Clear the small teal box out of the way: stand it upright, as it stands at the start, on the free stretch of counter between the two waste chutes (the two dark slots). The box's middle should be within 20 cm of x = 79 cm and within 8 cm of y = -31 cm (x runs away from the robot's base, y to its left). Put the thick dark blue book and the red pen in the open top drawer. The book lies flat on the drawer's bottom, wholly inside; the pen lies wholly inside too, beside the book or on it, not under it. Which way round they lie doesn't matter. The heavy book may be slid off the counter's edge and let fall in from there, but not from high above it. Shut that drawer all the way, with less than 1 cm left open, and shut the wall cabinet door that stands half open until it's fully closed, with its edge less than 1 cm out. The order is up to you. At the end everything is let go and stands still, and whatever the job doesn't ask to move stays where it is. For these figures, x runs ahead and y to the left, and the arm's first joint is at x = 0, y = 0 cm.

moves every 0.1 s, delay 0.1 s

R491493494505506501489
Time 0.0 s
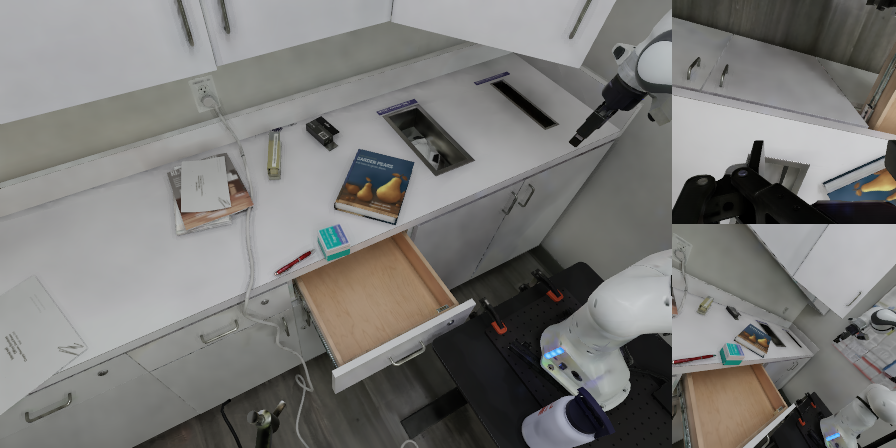C554 R650669436482598507428492431088e681607312

R482486488511512502489
R473478484516517503481
R469474481519520504490
R468472482521521505479
R468473484521522505488
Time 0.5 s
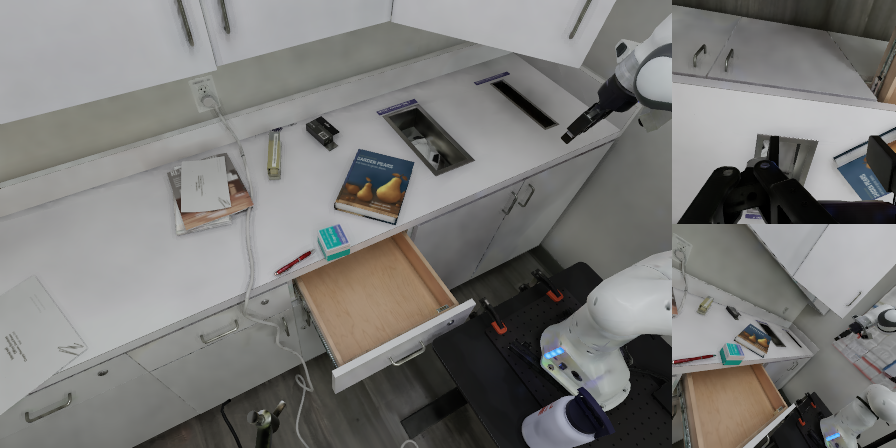C554 R642663433483596521419498442066e681611303

R466473490521522505477
R465472494520522505486
R463471502520522506475
R462469507520522506483
R460467515519522505477
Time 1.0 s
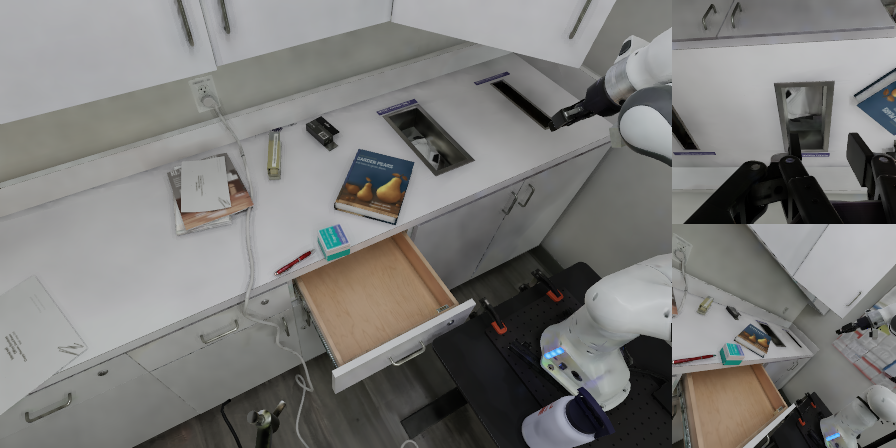C554 R626650431488585551406506467030e675619289

R458465520519522505486
R456462529518522505474
R453458537518521505482
R452456547516520504487
R451455554515519503500
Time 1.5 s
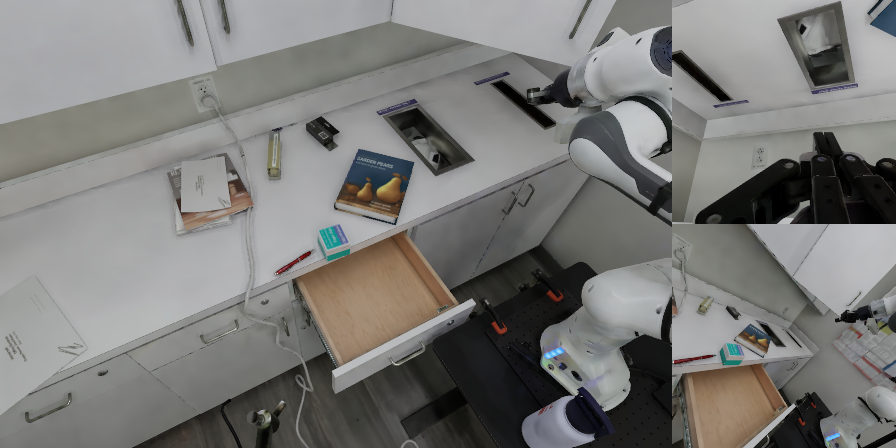C554 R610638436497571570400504491003e662619286

R457460555512516502500
R461464553510513502500
R466467550508511502500
R475474538506508502500
R484476540505506502500
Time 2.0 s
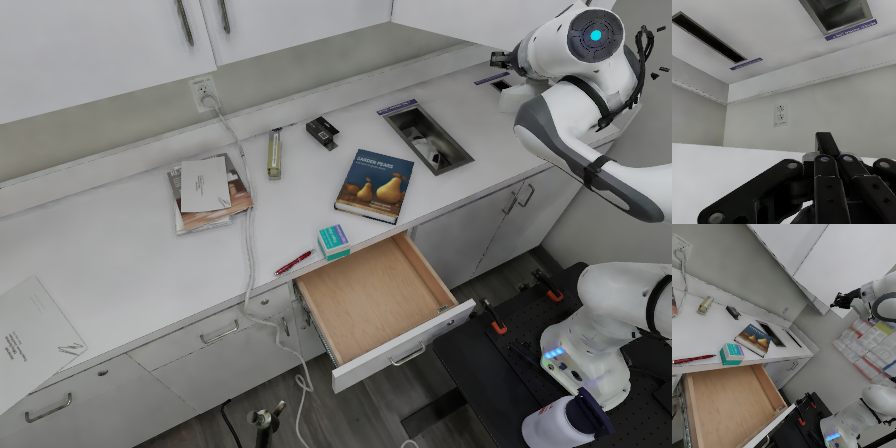C554 R595626452510560579401502511000e643612296

R492477543504504501500
R500481542504502501500
R504487540502500500500
R506492535502498500500
R506494531501497500500
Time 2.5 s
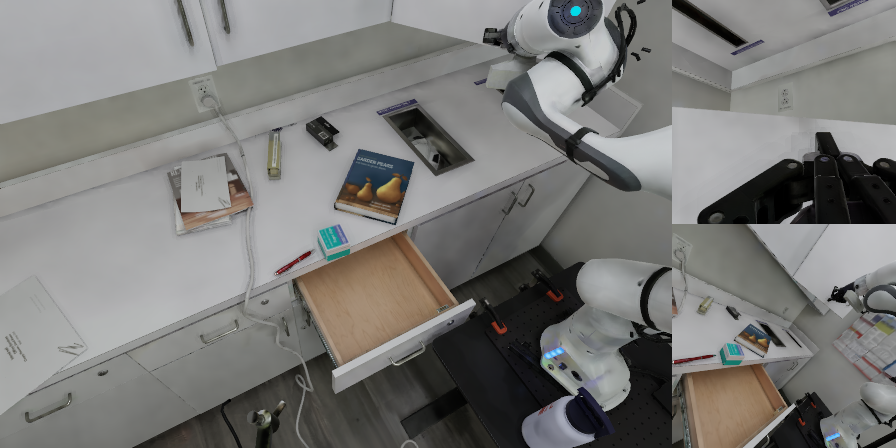C554 R595621463511558581401500514000e639608306

R509494535501494499500
R512493540501492499500
R516493549501490499500
R517494556501489499500
R514494552501490499500
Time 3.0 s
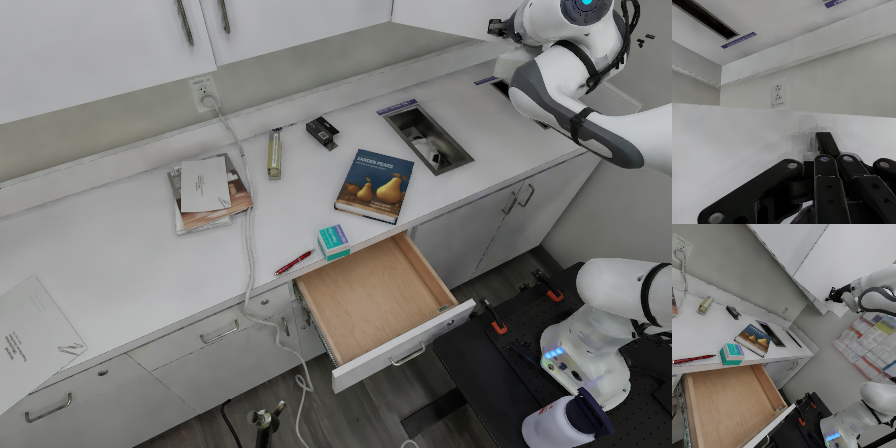C554 R600621474505558581400499507000e641604314

R510495553501489499500
R506495554501489499500
R503495552501488499500
R501495555500488499500
R498495558500487499500
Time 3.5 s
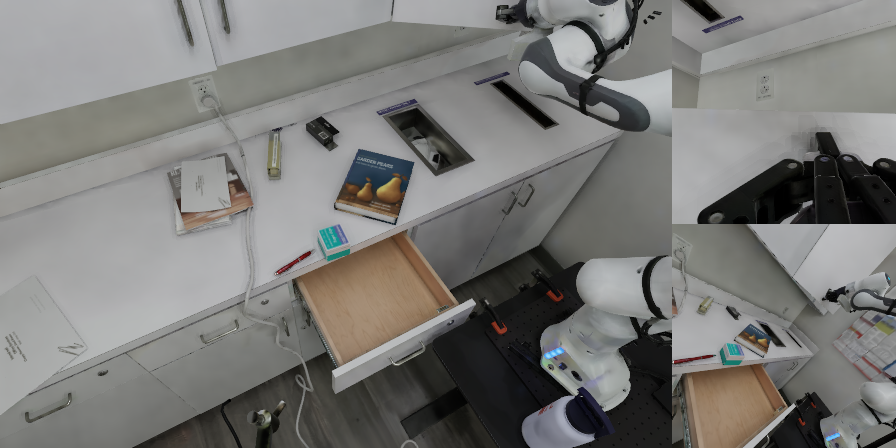C554 R604621489498558582400499497000e645600327

R496495558500487500500
R493495560501487500500
R491495561501487501500
R489495554501488501500
R487495553501489501500
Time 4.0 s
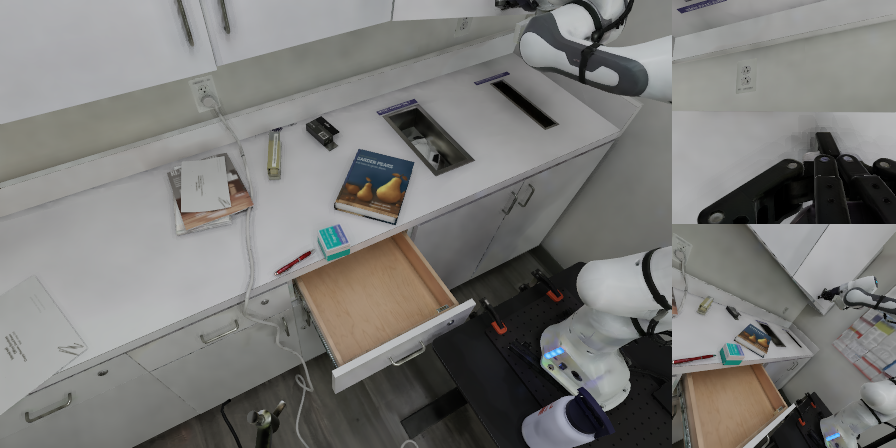C554 R605621506488558580401501485000e649598344

R485495550501489501500
R486494542501491501500
R485494539501492501500
R486494534501493501500
R487494530501493501500
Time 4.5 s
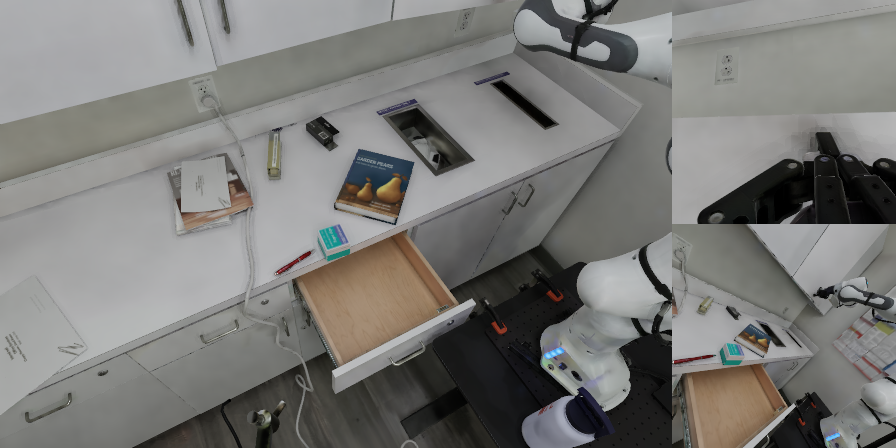C554 R602621520481558579403500476000e651600359

R489494523501494501500
R490494520501495501500
R491494517501496500500
R492494516500496500500
R492495516500496500500
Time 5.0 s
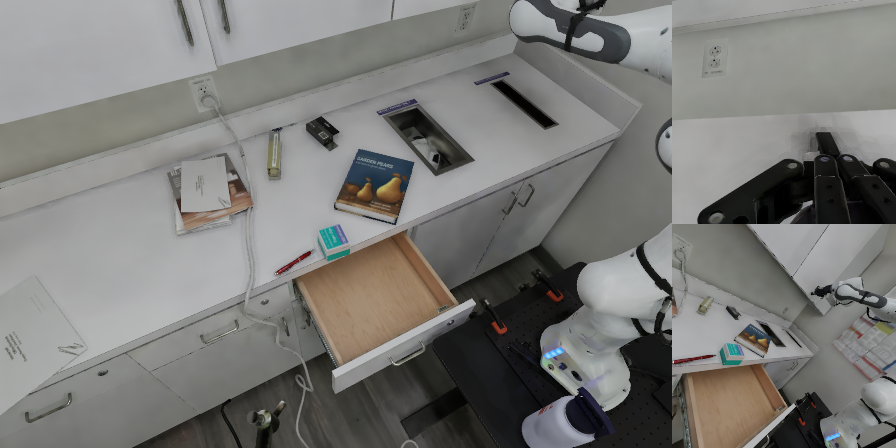C554 R600621525477557579404500472000e651602365

R492495516500496500500
R492496516500496500500
R494496513500496500500
R495496510500497500500
R496496507
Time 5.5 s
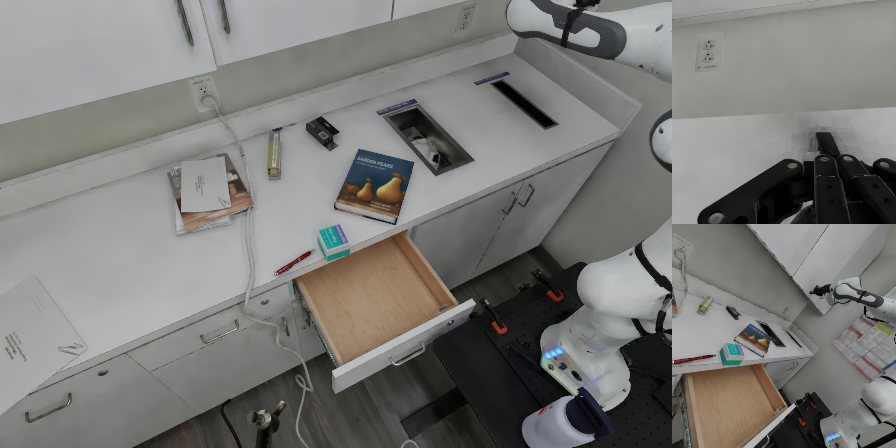C554 R598621529475557578405500470000e651603369

R496496505
R496496504
R496496504
R496496504
R496496504
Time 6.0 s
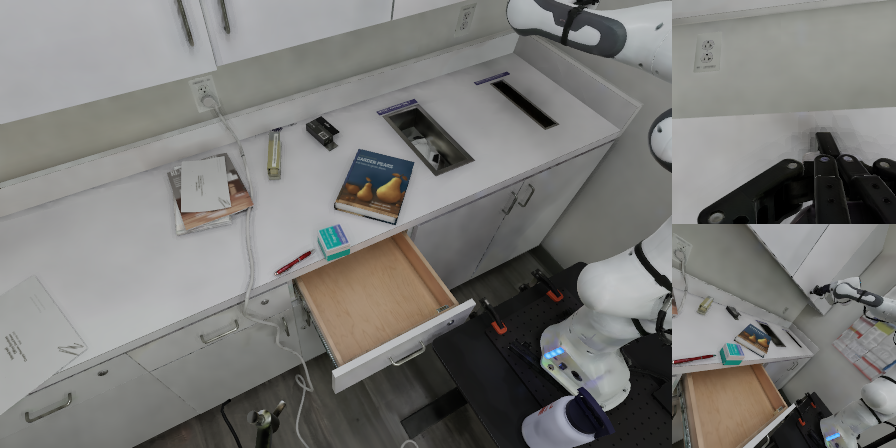C554 R598621529475558578405500469000e651604370

R496496504
R496496504
R496496505
R496496505
R496496505
R496496505
R494498497500499501500
R493501489
R489506472498499500500
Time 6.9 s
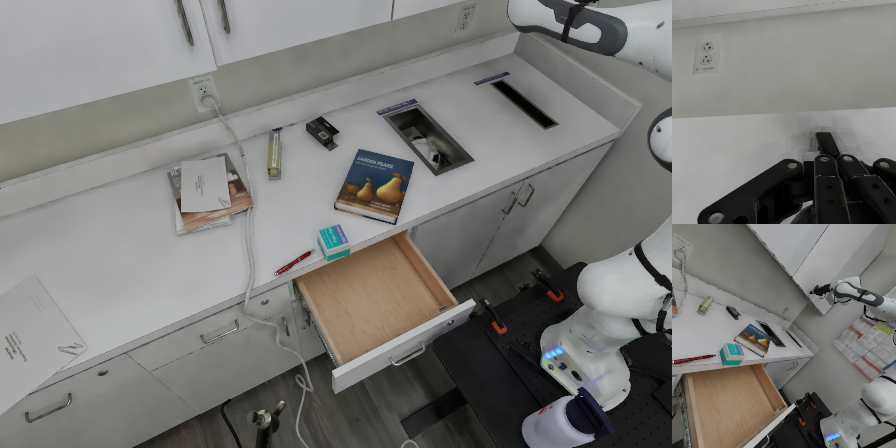C554 R598621529474559577405500468000e651603369

R486511456496500499500
R480523436493500497514
R480533421490501495500
R476545416487502494509
R474552416486503494500
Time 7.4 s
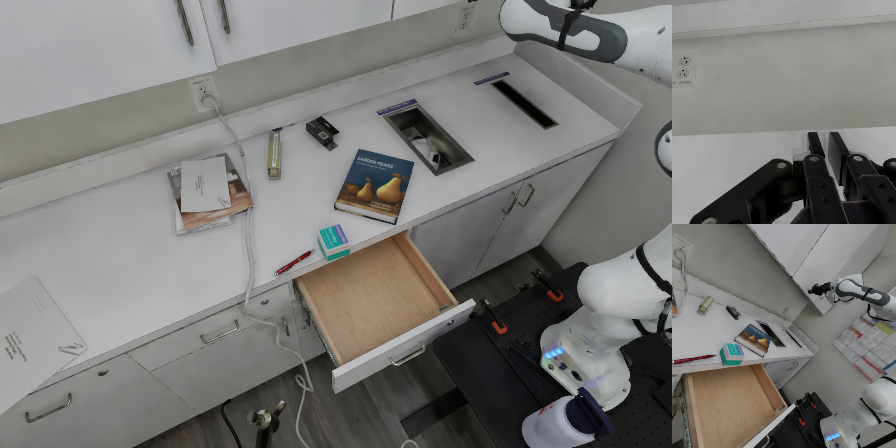C554 R587625517472563572407500464013e650602363

R473558420485504494505
R473561425485505493508
R474562430486505492513
R475560433487505491508
R475559435488505491513
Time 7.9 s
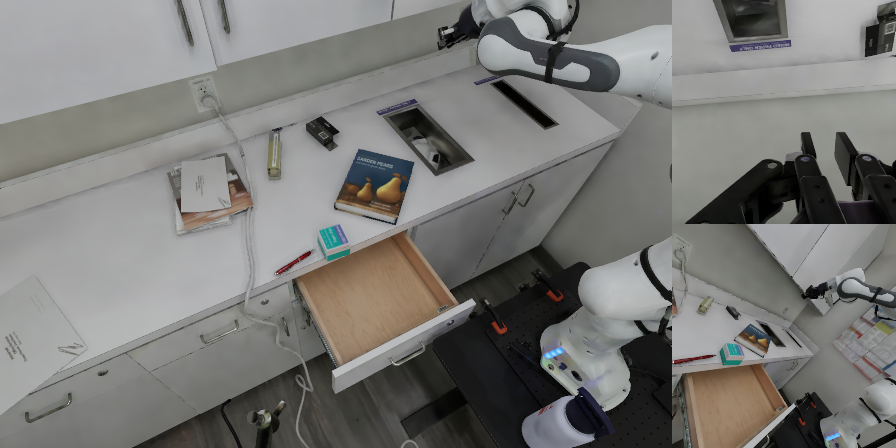C554 R569643491473577558408497462025e647599352

R476558436488505491508
R476558438488505491513
R476558439488505491508
R474558441488505491514
R472559444488504491508
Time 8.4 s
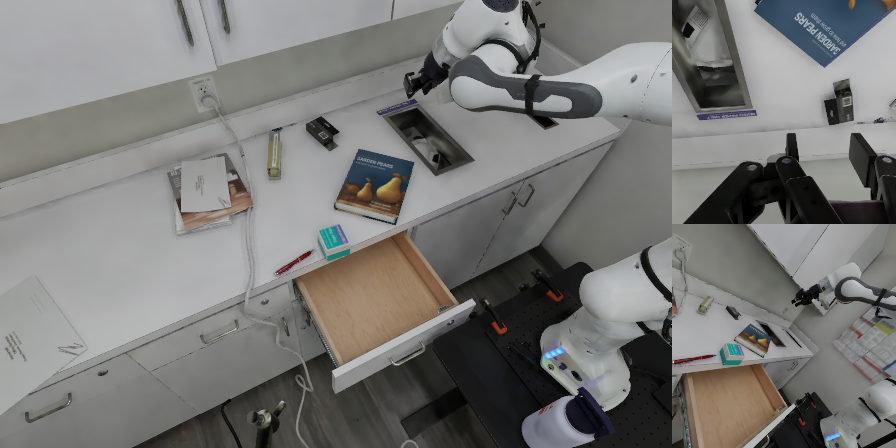C554 R552662467479588542408497461044e644599350

R471560446488504491513
R470560447488504491508
R469559448488504491514
R467557450489503491508
R465556451489503491513
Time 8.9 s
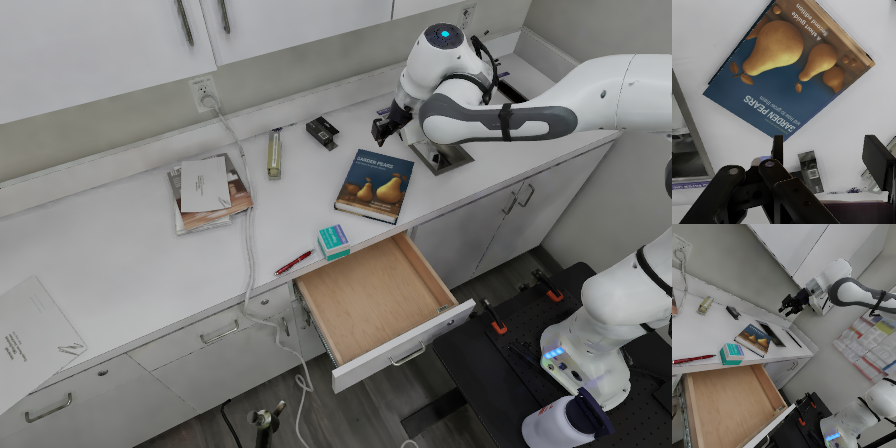C554 R536682444486596526408497460064e640601356

R464556452488503492507
R462556452488504492514
R462555453488504492508
R459554456490503492510
R456553458491503492500
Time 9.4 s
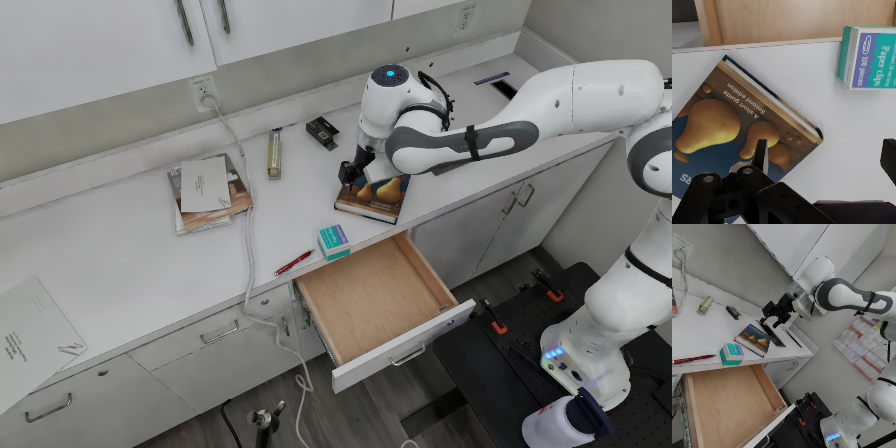C554 R519701422493599508409497460084e630608369

R457547467494503493500
R459542475497504494500
R468531487499504495500
R477523494501504496500
R489512502502504497500
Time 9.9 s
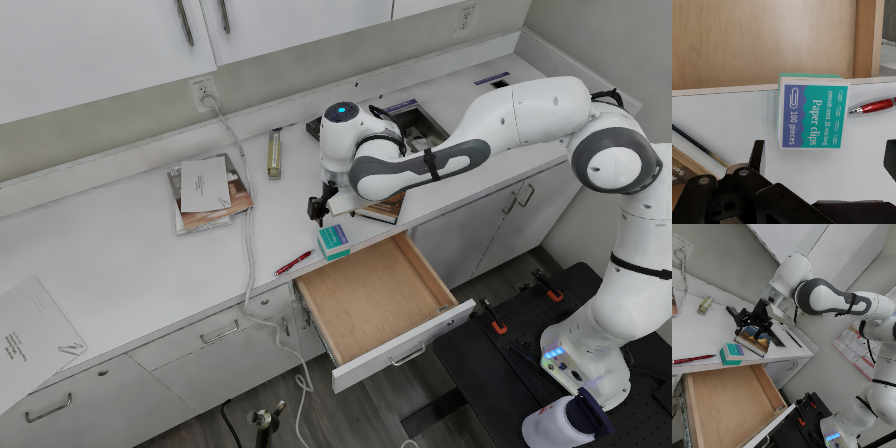C554 R501718406497600497409496459087e616620379

R499504507503504497500
R505500509504504497500
R508498509505504497500
R509498507505503497500
R510499506505503497500
